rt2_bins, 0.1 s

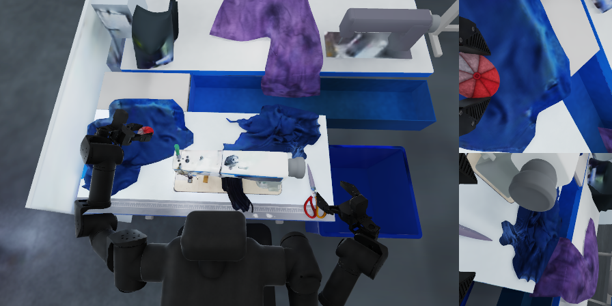R 273 -442 148, 75 33 -58, 40 -92 0, 108. L 544 358 102, 46 -34 -82, -60 -80 0, 58. Camera 68 -50 1209, 31 1 -95, 0 -100 -1

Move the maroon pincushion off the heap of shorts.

0 128 128 128 128 128 128 0 117 125 127 128 128 125 161
